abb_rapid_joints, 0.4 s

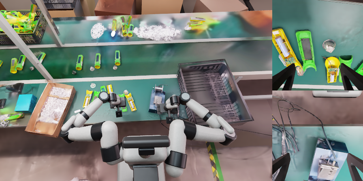R joints -11 77 -16 -142 -28 -49 -85, 300 -177 183, -1 0 -100, -2 100 0, 89. L joints -23 61 -34 -126 -49 -41 -80, 381 167 142, 13 4 -99, -13 99 2, 69. Camera -135 36 1303, 48 0 -87, -2 -100 -1
T_ROB_R: MoveAbsJ [-10.9,77.5,-15.9,-141.8,-28.3,-48.6,-85.5], vmax, fine, tool0;
T_ROB_R: g_MoveTo 89.4;
T_ROB_L: MoveAbsJ [-22.8,61.1,-33.6,-125.9,-48.8,-41.3,-79.9], vmax, fine, tool0;
T_ROB_L: g_MoveTo 68.6;

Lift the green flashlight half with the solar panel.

T_ROB_R: g_MoveTo 89.2;
T_ROB_L: MoveAbsJ [-22.4,57.1,-34.5,-122.5,-53.2,-40.9,-78.5], vmax, fine, tool0;
T_ROB_L: g_MoveTo 62.0;
